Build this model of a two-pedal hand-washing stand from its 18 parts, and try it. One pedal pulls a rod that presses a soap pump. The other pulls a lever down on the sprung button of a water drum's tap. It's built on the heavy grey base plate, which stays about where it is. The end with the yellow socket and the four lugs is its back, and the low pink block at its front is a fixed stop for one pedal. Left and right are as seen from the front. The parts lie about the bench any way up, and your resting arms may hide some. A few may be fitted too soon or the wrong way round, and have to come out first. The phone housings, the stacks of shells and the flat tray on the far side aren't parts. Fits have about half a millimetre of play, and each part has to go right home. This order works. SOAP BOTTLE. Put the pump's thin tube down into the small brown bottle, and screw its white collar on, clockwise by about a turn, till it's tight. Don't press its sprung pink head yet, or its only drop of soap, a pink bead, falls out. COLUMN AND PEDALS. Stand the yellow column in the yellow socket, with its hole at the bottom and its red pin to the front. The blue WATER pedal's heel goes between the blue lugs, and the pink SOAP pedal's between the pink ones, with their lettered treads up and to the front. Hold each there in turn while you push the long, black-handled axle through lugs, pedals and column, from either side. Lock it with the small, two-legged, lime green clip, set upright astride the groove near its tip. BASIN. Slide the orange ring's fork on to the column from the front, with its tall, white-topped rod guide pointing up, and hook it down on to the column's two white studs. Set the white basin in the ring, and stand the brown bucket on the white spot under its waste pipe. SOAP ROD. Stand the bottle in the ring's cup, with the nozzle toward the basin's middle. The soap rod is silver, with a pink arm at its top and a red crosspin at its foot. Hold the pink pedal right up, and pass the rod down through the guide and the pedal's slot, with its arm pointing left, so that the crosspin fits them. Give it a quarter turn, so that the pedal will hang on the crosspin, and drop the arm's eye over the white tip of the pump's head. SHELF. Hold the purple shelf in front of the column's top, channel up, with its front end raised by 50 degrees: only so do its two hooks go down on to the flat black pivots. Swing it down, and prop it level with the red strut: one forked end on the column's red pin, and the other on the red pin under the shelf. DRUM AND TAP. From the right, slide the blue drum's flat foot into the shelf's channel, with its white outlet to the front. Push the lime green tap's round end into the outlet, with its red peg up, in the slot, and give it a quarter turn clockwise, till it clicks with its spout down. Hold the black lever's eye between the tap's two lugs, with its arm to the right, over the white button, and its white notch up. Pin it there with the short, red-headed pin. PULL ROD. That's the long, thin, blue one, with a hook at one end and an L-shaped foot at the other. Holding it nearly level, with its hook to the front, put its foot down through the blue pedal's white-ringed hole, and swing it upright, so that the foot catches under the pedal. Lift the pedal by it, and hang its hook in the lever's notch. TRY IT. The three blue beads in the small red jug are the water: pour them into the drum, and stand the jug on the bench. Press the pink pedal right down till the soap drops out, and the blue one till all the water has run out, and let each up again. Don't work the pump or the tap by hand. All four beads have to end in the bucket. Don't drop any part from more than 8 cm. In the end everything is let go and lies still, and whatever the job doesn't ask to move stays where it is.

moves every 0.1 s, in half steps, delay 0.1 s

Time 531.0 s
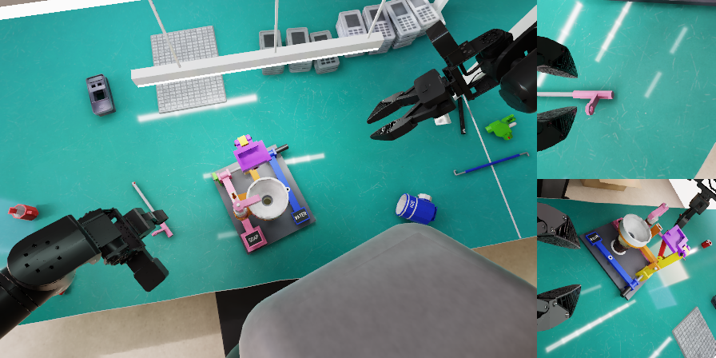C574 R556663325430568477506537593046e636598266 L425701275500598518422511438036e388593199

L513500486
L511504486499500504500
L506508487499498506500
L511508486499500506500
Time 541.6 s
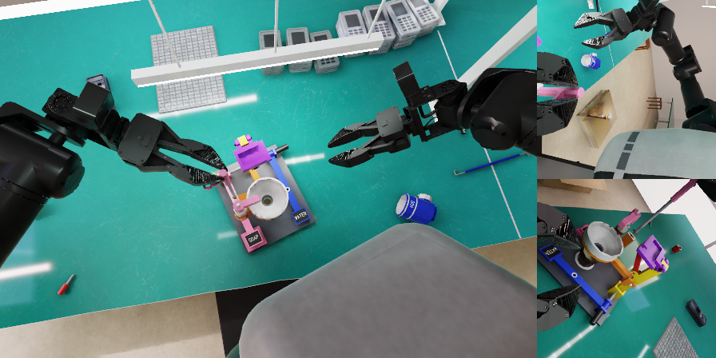C574 R530669311416553485511543590046e638600263 L479631288591527470468501405013e395604225

R430516423474528512500e507506485
R442520425468532507500e507506485
R454524425465534502500e507506485
R468532426462534496500e507506483
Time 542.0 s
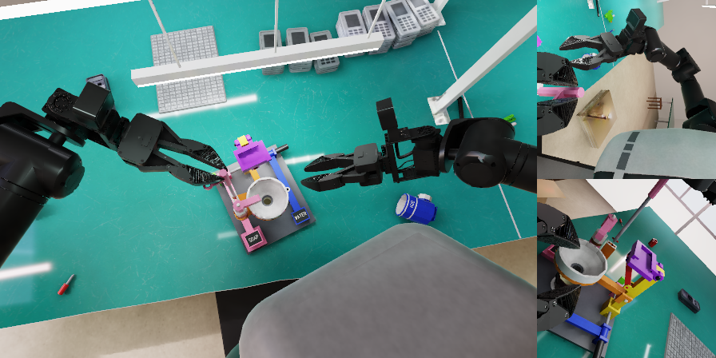C574 R517672298411545497527560576046e639602260 L479631288591527470468501405013e395604225

R481536424459534491500e507506485
R491538423457532489500e507504485
R504542419458528485500e507502485
R509540422462524483500e506502487
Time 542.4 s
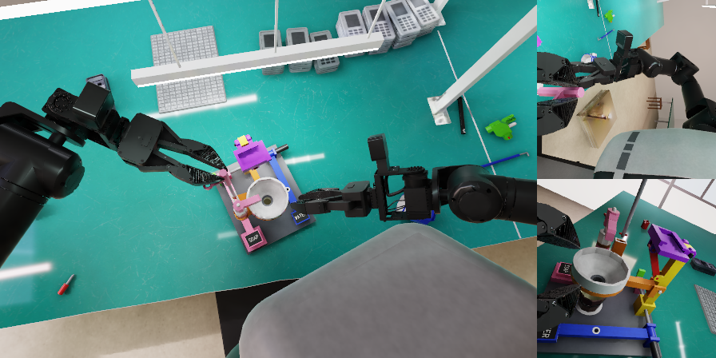C574 R514679284415552506549574546046e640603257 L479631288591527470468501405013e395604225

R513534427466518484500e506500489
R513528435470514485500e504500490
R512520451478510488500e503500492
R505510468487506494500e503500496
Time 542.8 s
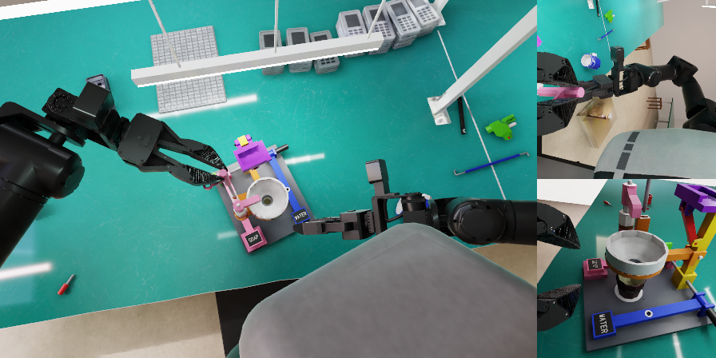C574 R516686271422563504562575521046e641603255 L479631288591527470468501405013e395604225

R502504486494502497500e500500498
R499500494
R498498500
hold
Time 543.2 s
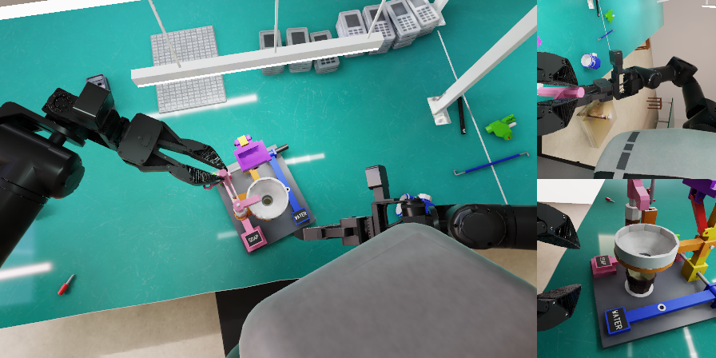C574 R517687269424565502564575517046e641603255 L479631288591527470468501405013e395604225

hold
R496502499e498504502
R484508501500500498500e489514514
R471516505499500492500e475528530
R454522508500498488500e460540544
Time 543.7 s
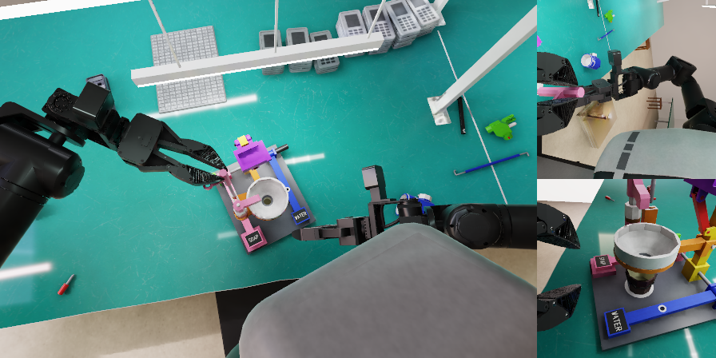C574 R515689269425566502566574517046e639605257 L479631288591527470468501405013e395604225

R441526510502498486500e445546558
R435528503501496482500e430548567
R432530494502492476500e414544574
R430528492505490472500e399538578
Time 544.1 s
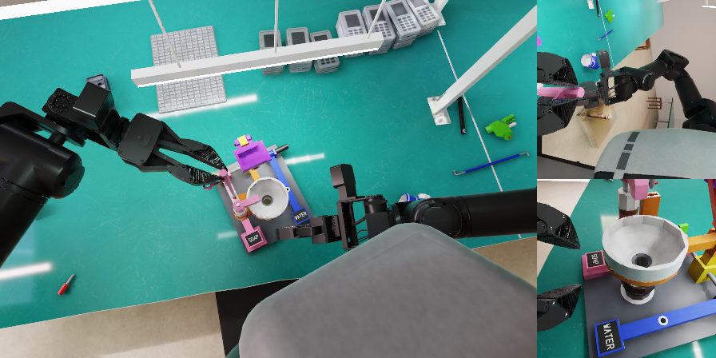C574 R506694269433574501573566518046e630613266 L479631288591527470468501405013e395604225

R438526485507488469500e385528576
R446522483510486467500e378516570
R457518480512486464500e373504563
R468512484517486462500e371494555
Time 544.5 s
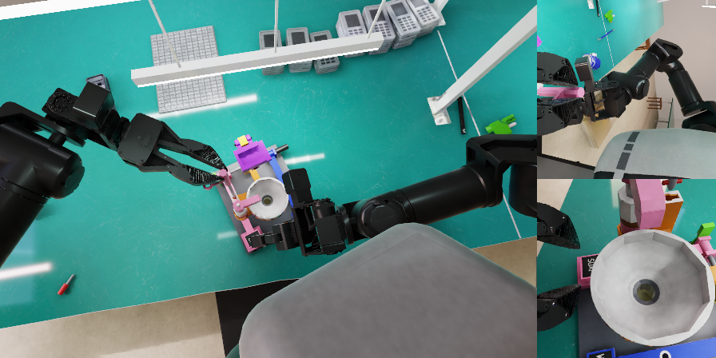C574 R493700266455589501586543528046e604619283 L479631288591527470468501405013e395604225

R478504484518484465500e377486542
R490500490520486465500e385480531
R496496497520490469500e399476521
R500492500517492474500e416476514
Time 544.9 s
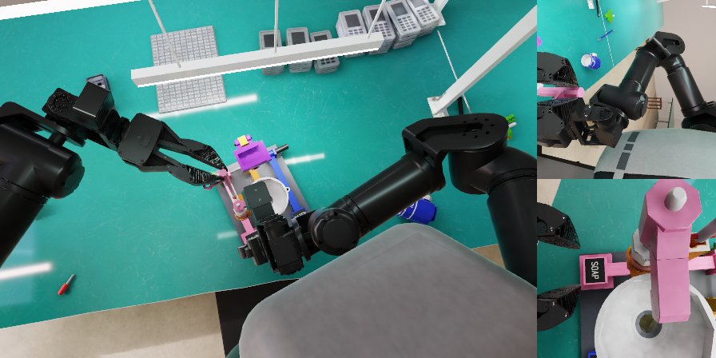C574 R490701263480597510590515540046e581617291 L479631288591527470468501405013e395604225

R504492503516494480500e440480508
R501496504510496490500e463488504
R500500502503498494500e486496502
R501500506
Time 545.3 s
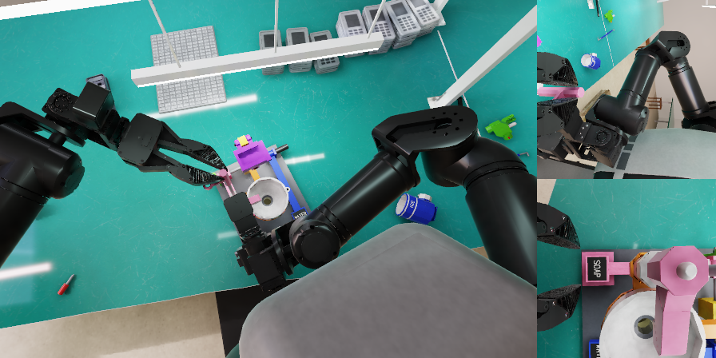C574 R490700262491598517590501544046e569614292 L479631288591527470468501405013e395604225

hold
hold
hold
R499512504502500500510
R499524504502500500510
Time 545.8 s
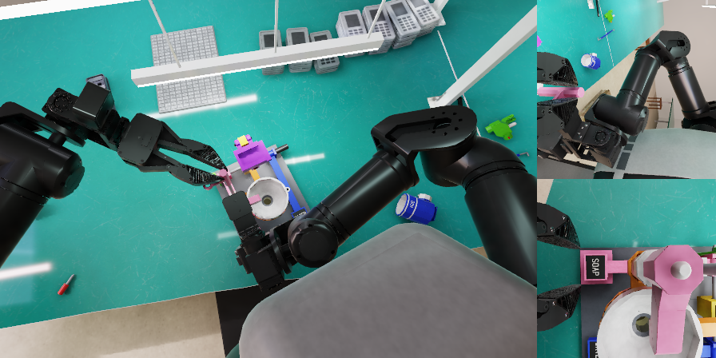C574 R490700263491598518590500544047e569614292 L479631288591527470468501405013e395604225

R502522502500500498508
R500522502e489494502
R497526504e490494500
R501528508
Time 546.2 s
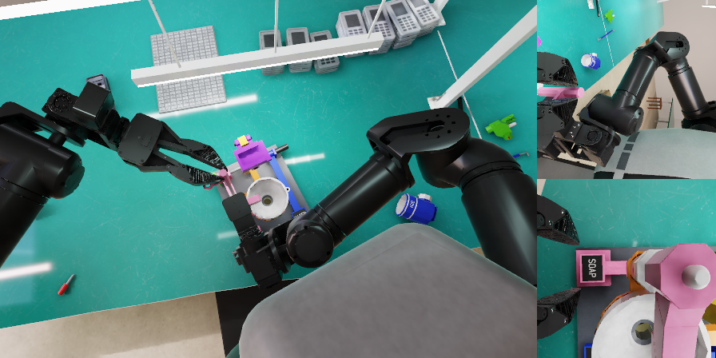C574 R490704263492598517590500544056e567615292 L479631288591527470468501405013e395604225

R501524508
R500520502
R500518502
R500512500500500500460
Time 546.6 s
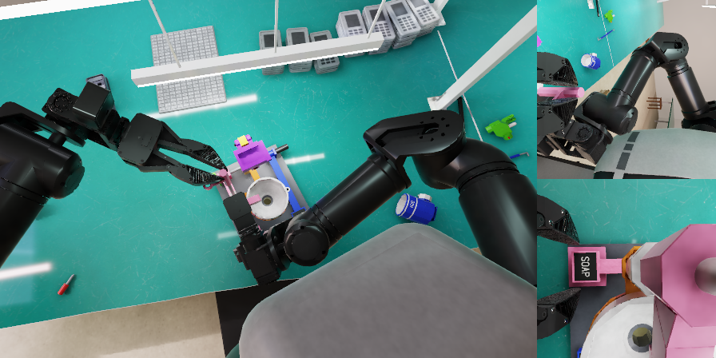C574 R489709265492598518590499544056e566615292 L479631288591527470468501405013e395604225

R500504500500500500460
R500502498500500500460
R500502498500500500460
R500500498500500500460
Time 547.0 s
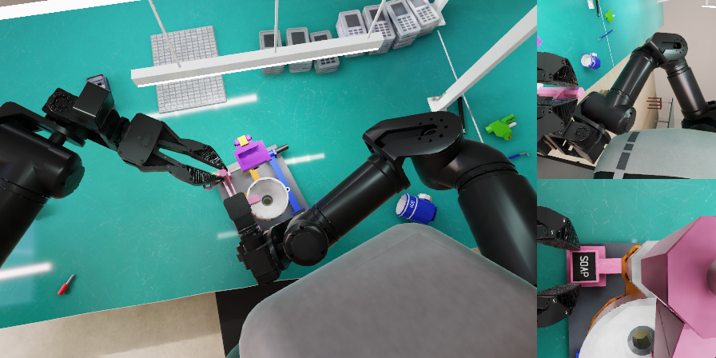C574 R490710265492598518590499544041e566616291 L479631288591527470468501405013e395604225

R500500500500500500460
R500490500
R500478500
R498474500
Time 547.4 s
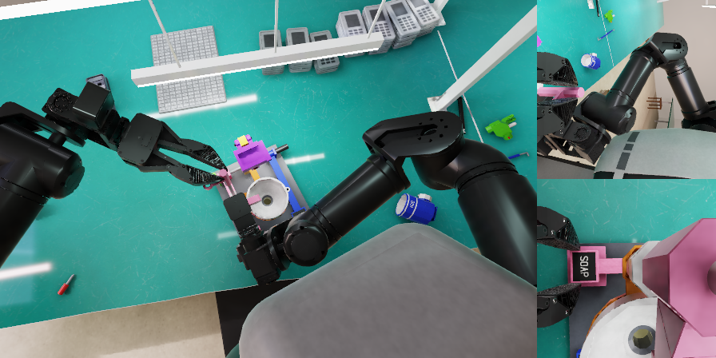C574 R490709265492598518590499544041e566615291 L479631288591527470468501405013e395604225

R498472502
R498468502
R498472502
R497474504
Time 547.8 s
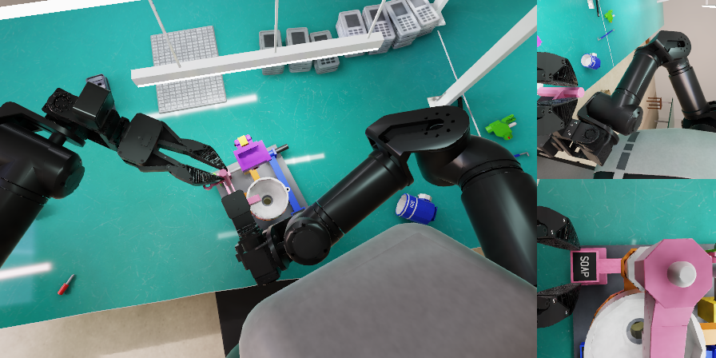C574 R489704265492598518590499544041e567613292 L479631288591527470468501405013e395604225

R497470504
R497472504e496470511
R497474506e496468511
R497470506
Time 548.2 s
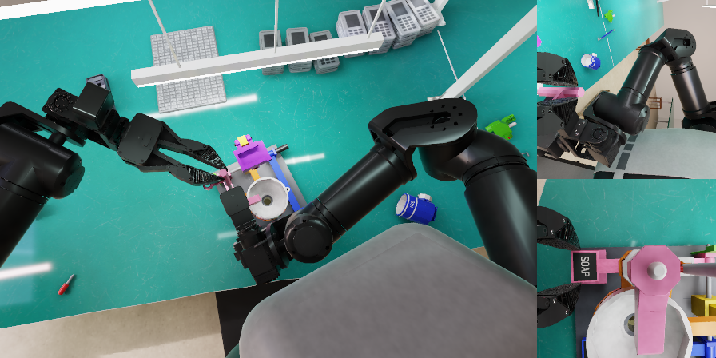C574 R489700266492598518590499544041e567610294 L479631288591527470468501405013e395604225

R497474506
R497484504
R500494502
R500496500
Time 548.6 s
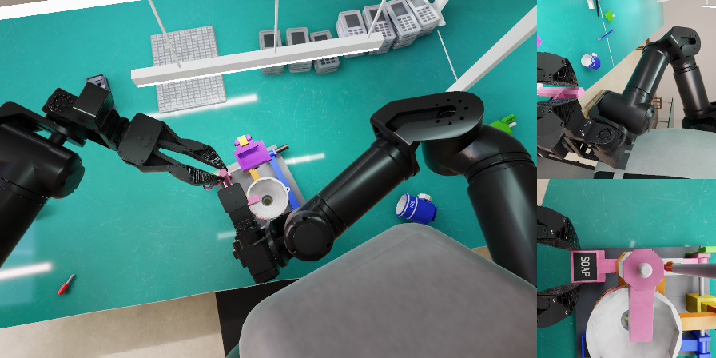C574 R489696266492598518590499544042e566607295 L479631288591527470468501405013e395604225

R500496500
R500496500e499488504
R500496500e499488504
hold
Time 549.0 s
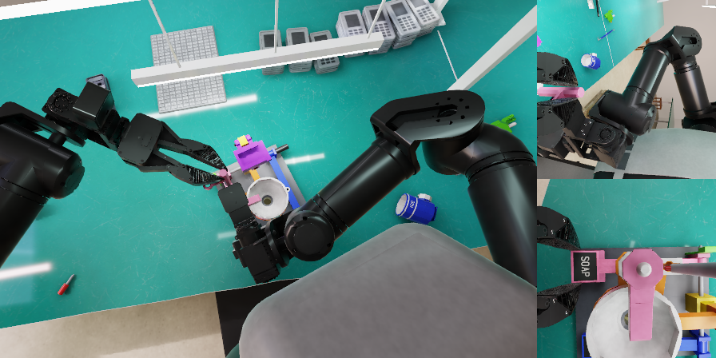C574 R489696266492598518590499544041e566607295 L479631288591527470468501405013e395604225

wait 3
L500504500
L498506500
L498508500500502500490
L500510498
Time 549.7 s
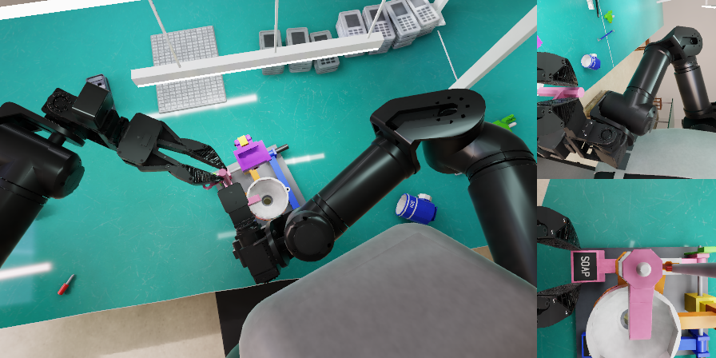C574 R489696266492598518590499544041e566606295 L479632288591527470468501405013e396605225

L502506498
L500504498
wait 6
L500512500
L500522500
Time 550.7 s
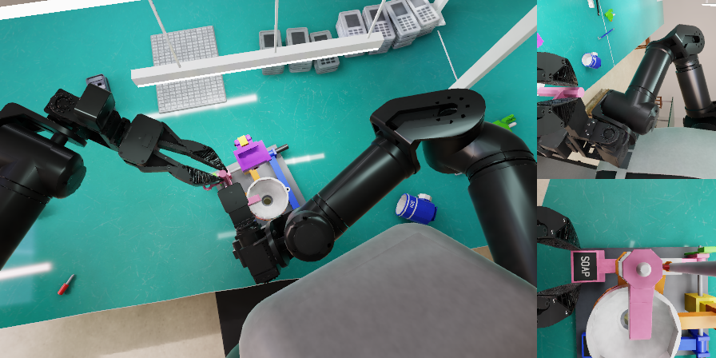C574 R489696266492598518590499544041e566606295 L479633288591527469467501405013e396605226

L500528500
L500528500
L502528500
L502528500
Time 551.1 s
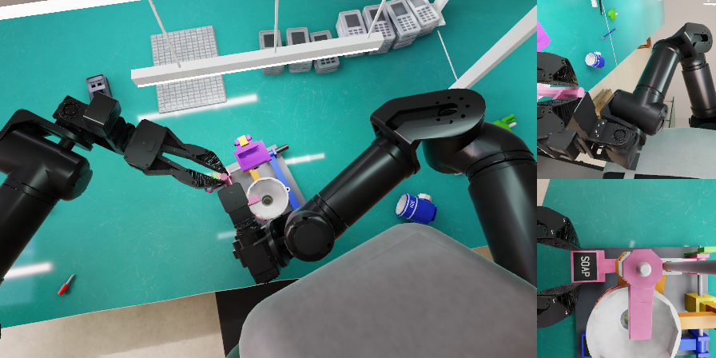C574 R489696266492598518590499544041e566606295 L479638288591527469467501405013e397607226

L500528502
L500528502
L500528500
L502528500
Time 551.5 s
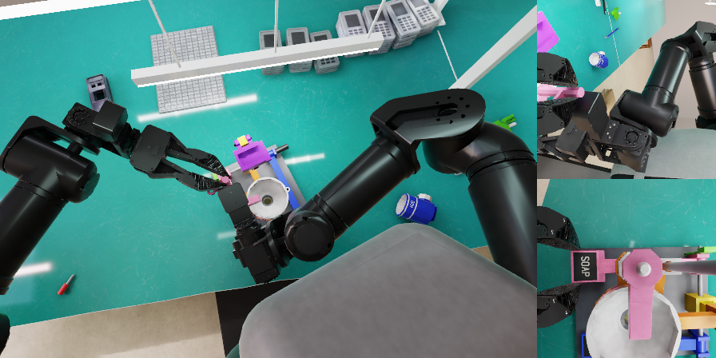C574 R489696266492598518590499544041e566606295 L479644288591527469467501405012e398610227

L502528500
L502526500
L500516502
L500514502
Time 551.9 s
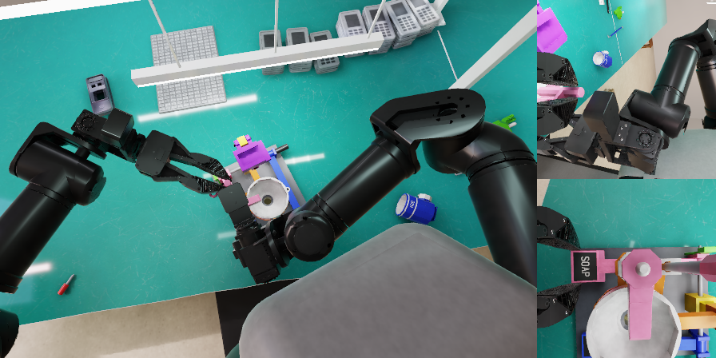C574 R489696266492598518590499544041e566606295 L479649288591527469467501405013e399612227

L500518500
L500520500
L502516502e501498506
L502516502e501496506
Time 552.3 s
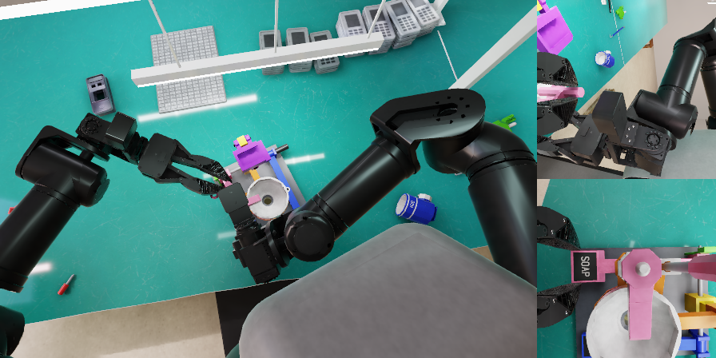C574 R489696266492598518590499544041e566606295 L479652288591527469467501405013e400613228

L500514502
L500510502
L500508502
L500510500
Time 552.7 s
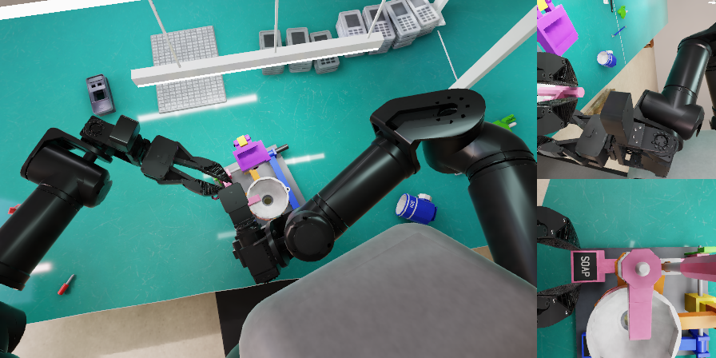C574 R489696266492598518590499544041e566606295 L479655288591527469467501406013e400613229

L502510500
L502510502
L500510502
L500510500
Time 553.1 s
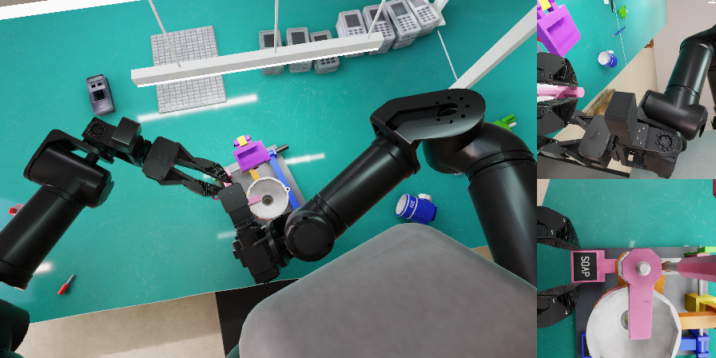C574 R489696266492598518590499544041e566606295 L479656288591527469467501406012e401614229

L500510500
L502506500
L502508500
L502508502
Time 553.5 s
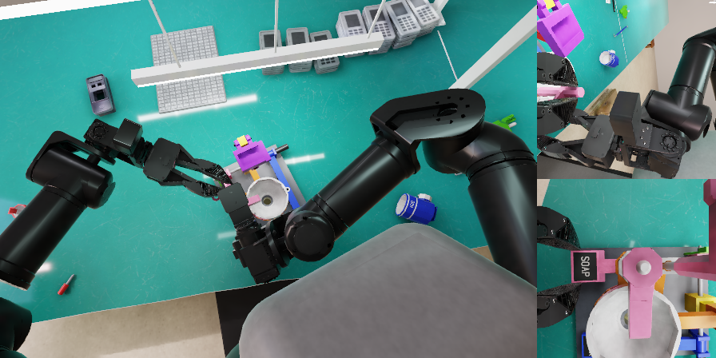C574 R489696266492598518590499544041e566606295 L479658288591527469467501406012e401615229

L502508502
L500508500
L500508500
L502508500
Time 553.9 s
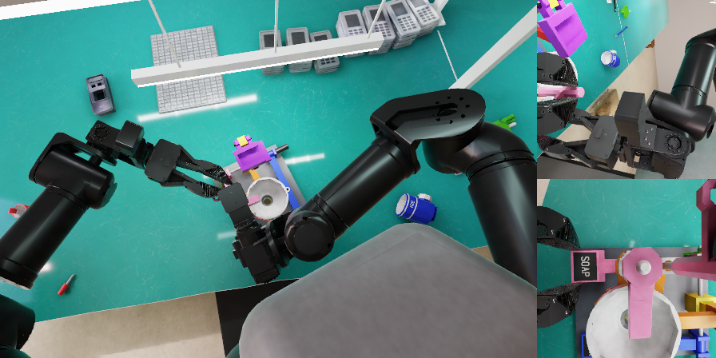C574 R489696266492598518590499544041e566606295 L479660288591527469467501405012e402615230

L502504500
Le499492504
Le497492504
hold
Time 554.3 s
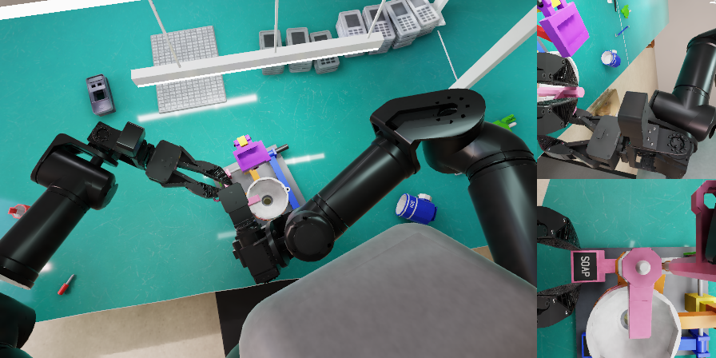C574 R489696266492598518590499544041e566606295 L479660288591527469467501405012e402615230

hold
hold
L500500502500484500490
L500500502500466500490
L496502499500460498490
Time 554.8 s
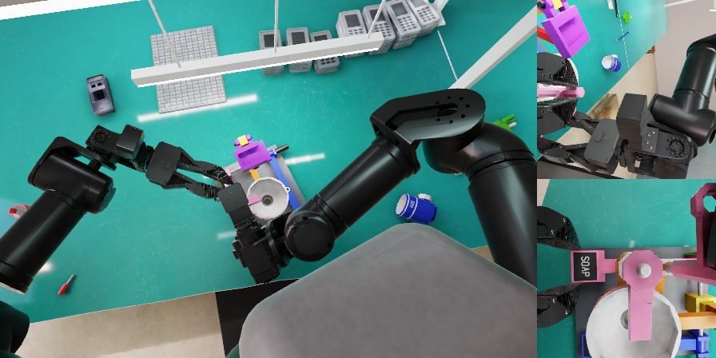C574 R489696266492598518590499544041e566606295 L479660288593527476475501403012e400613227

L496502497500460498490
L496500497498460498490
L496500497498462498490
L496500497498464498490
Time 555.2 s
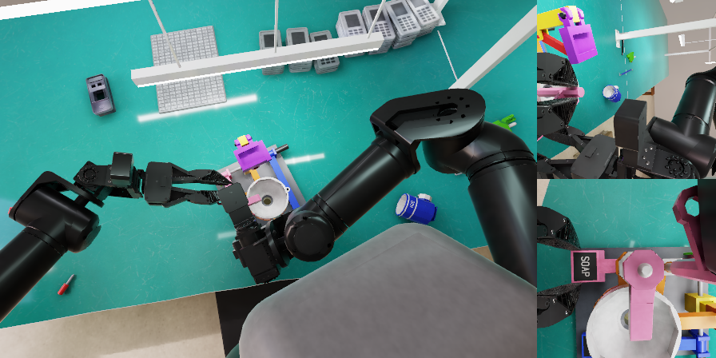C574 R489696266492598518590499544041e566606295 L479660289596526504504502400012e393608213

L499500496498464498490
L499500496498464498490
L499500496500466500490
L499500496500466500490
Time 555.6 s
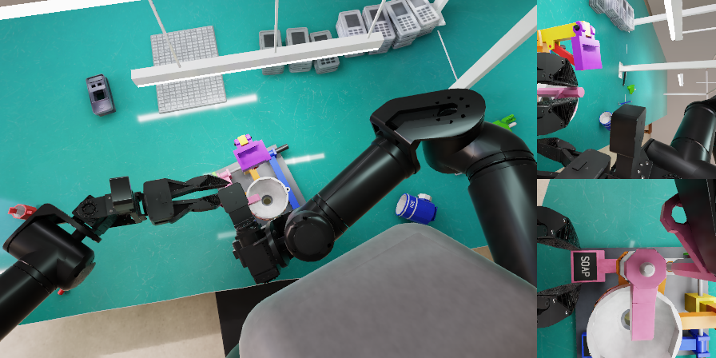C574 R489696266492598518590499544041e566606295 L479660289592525529530502405012e390602202

L499498496498466498490
L501498496498470498490
L501498494498476498490
L501496496500478498490
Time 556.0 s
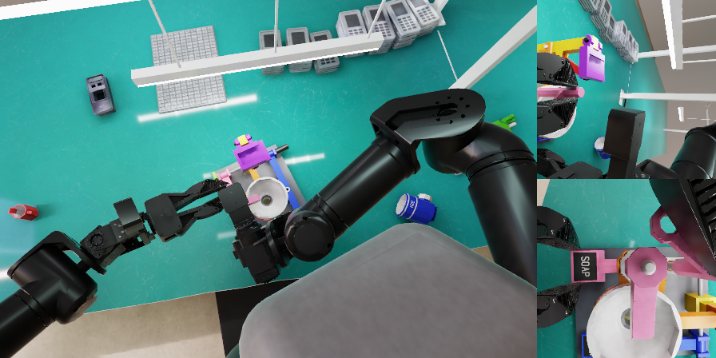C574 R489696266492598518590499544041e566606295 L478660290583525550551502414012e389597196

L501496496500478500490
L501496496500472498490
L500496498500468498490
L503496496498468498490
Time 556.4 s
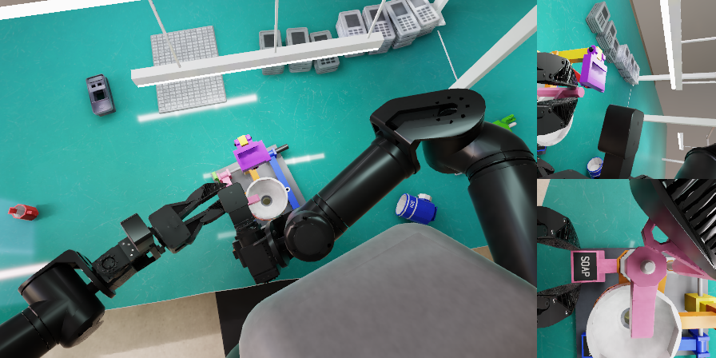C574 R489696266492598518590499544041e566606295 L478660290572525565567502426012e389595192

L503496496498468498490
L503496496498468498490
L503498496498470498490
L505498497500470498490
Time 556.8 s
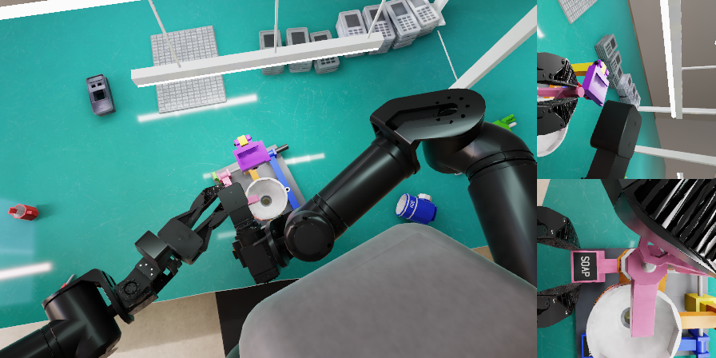C574 R489696266492598518590499544041e566606295 L478660290554525580583502444012e389597191

L505498497501470496490
L505498497501470496490
L506498499500470498490
L506498499498484498490
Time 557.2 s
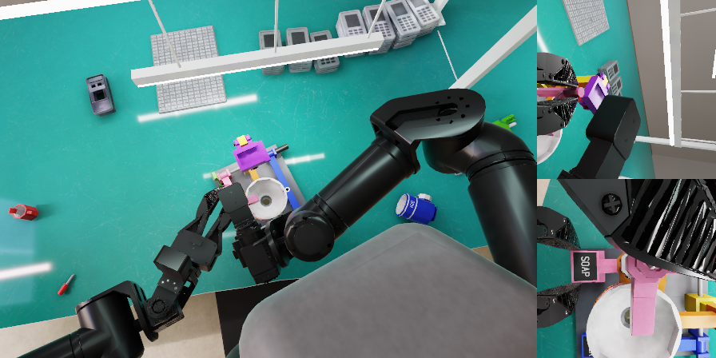C574 R489696266492598518590499544041e566606295 L477660290534524591594502465012e390602193

L507498497
hold
hold
R500512498 L500500500
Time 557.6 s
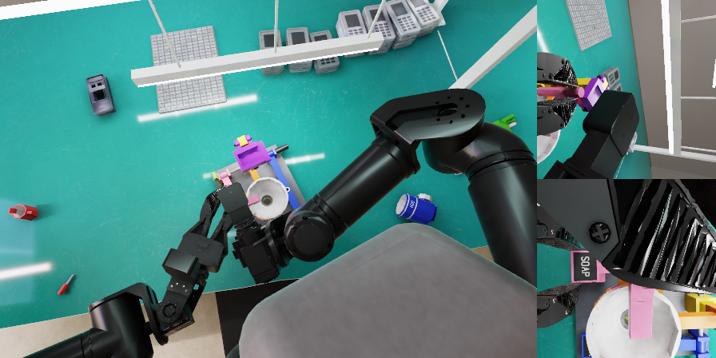C574 R489696266492598518590499544041e566606295 L478660290530524592595501469012e391605195

R501524496 L500500500502502498490
R503524496 L500500502
R505528497 L502506502
R505534495 L501510504
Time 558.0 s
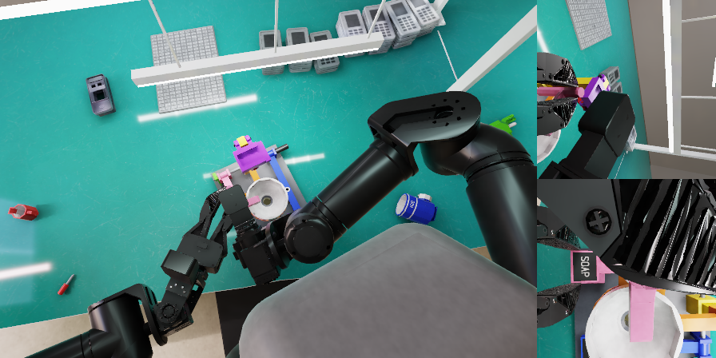C574 R489698266492598519590499544041e565607295 L478660289531524592595501468012e391605194

R505532495 L501510506
R503520494498500500515 L499510504500500502525
R500500500500500500516 L500500500500500500525
R500500500500500500513 L500500500500500500520
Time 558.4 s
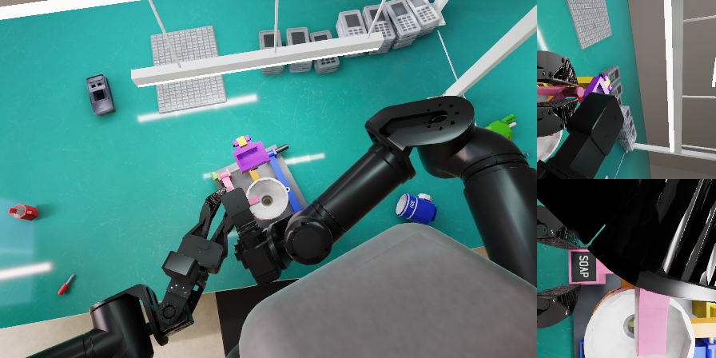C574 R489702265492598518590499544046e565609294 L478661289531523592595501468021e391606194

R498500502500500502506 L500500500500500500508
R497500504
R499500504
hold
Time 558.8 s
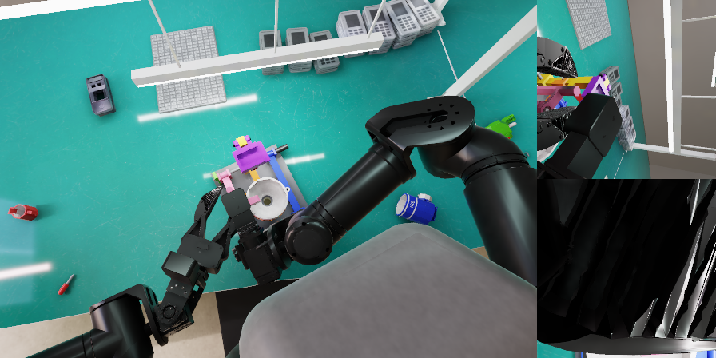C574 R489702265491598518590500544056e566609294 L478661289531523592595500468035e391606194

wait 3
R498490502
R498482502
R500484502
R502484500 L497498493
R502482498 L494496487
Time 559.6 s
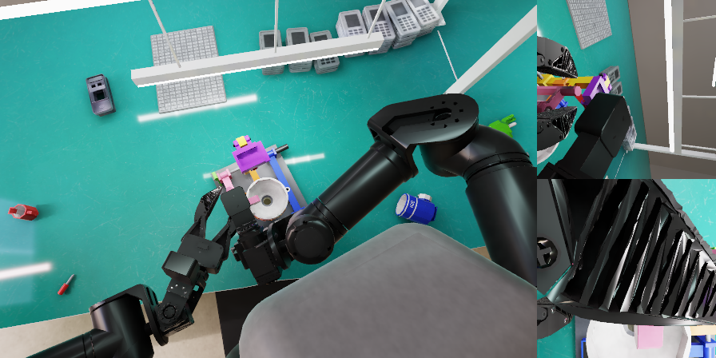C574 R489699265491598518590500544056e566608294 L478661289531523592595501468035e391606194

R500482498 L494496485
R502486500e493482505 L494498485
R502490498e491480505 L494498485
R502490500 L494498485
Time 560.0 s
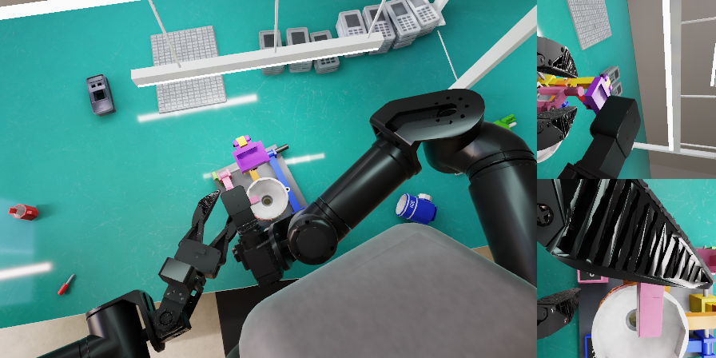C574 R490696265491598518590500544056e566606295 L477660286531523592595501467035e391604193

R502492498 L496496487
R502492498 L496496489
R502492500 L496498489
R502494500 L497498491
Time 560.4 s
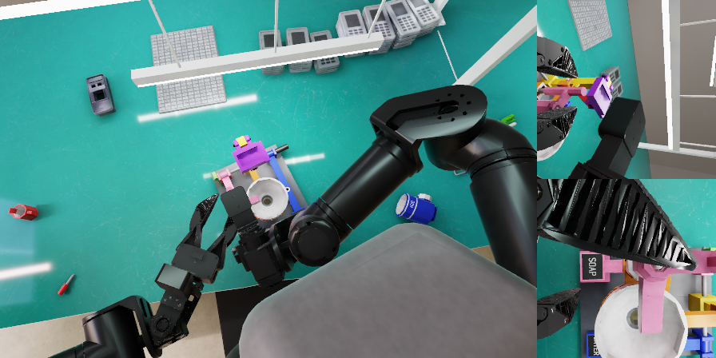C574 R490695264491598518590500545056e566604296 L476660284531523592595501467035e391602192

R502494500e491486503 L497498491
R502494500e491484503 L497498491
R502494500 L497498491
R502496498 L497498491
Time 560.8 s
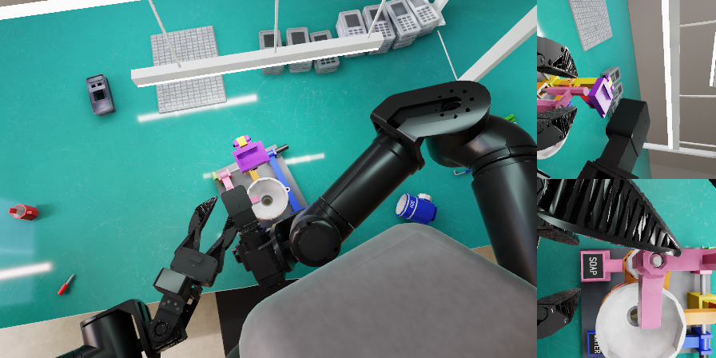C574 R490694264491598518590500544056e565602296 L476660283531523592595501467035e390601191

R502496498 L497498491
R502496500 L497498491
R502496500 L497498491
R502494500 L495498491
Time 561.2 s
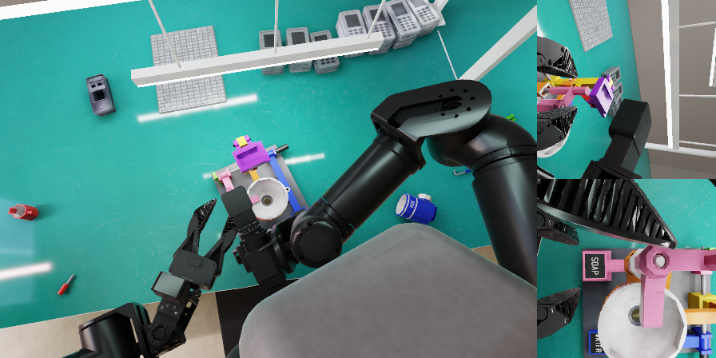C574 R491693264491598518590500545056e565601296 L475659281531523592595501467035e390600190

R502494500e493486503 L495498491
R502494500e491484503 L497498491
L499498494
hold
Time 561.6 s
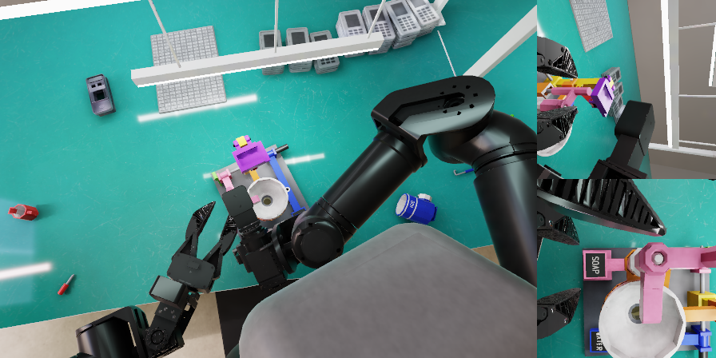C574 R491692264491598518590500544056e565600297 L475659280531523592595501467035e390599189

hold
hold
L498500500e500500500
L493506505504504501500e500500500
L483512513510508504500e500502502
